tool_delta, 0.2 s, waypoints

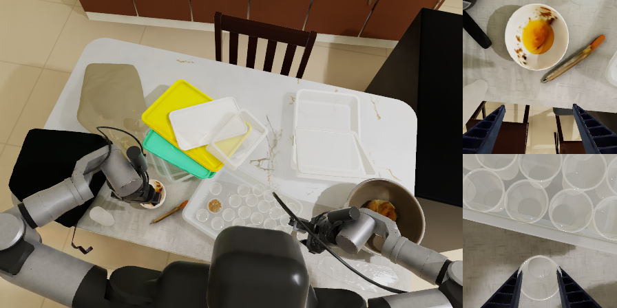R 264 1180 188, -39 91 10, 28 1 96, 39. L -268 1066 271, 0 100 0, 99 0 -11, 78. Camera 1218, 2 92 38, 100 -2 0

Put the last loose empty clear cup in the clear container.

R512505476499500500498 L500500500500500500502
